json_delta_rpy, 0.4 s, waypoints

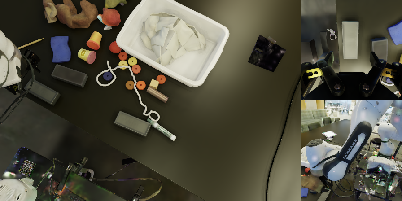R 390 413 127, -1 -1 -100, 100 0 -1, 78. Camera 286 -114 1029, 25 14 -96, 48 -88 0

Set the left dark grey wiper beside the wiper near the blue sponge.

{"arm": {"position": {"x": -5.0, "y": -4.1, "z": 4.5}, "rotation": {"roll": 0.1, "pitch": 0.0, "yaw": 0.1}}}
